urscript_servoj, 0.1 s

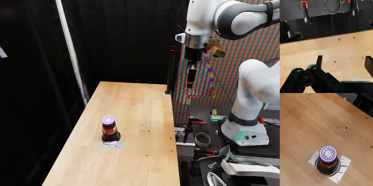R joints 1 -49 5 -153 4 103 8, 292 36 353, -4 -1 -100, 11 99 -1, 76. Camera 413 676 730, 13 -80 -58, -99 -16 0
servoj([0.0122, -0.8500, 0.0918, -2.6649, 0.0683, 1.8027, 0.1478])
rq_move(33)

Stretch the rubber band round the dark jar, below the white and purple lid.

servoj([-0.0151, -0.6984, 0.1134, -2.6530, 0.0769, 1.9445, 0.2158])
rq_move(80)
